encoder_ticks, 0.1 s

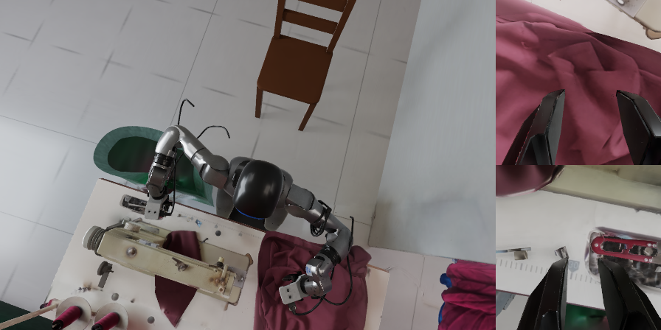R joints 37 -63 -33 -24 58 47 19, 157 -319 43, 48 10 -87, 18 -98 -1, 22. L joints -34 71 -3 -23 -12 71 -72, 269 193 113, 29 -43 -86, -82 -57 1, 40. Camera 146 16 1201, -22 -7 -97, -30 95 0
2471,1327,1672,1777,2710,2586,2265,22,1663,2853,2018,1788,1915,2850,1223,40

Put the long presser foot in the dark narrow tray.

2420,1299,1691,1652,2835,2735,2105,22,1663,2853,2018,1788,1915,2850,1223,40
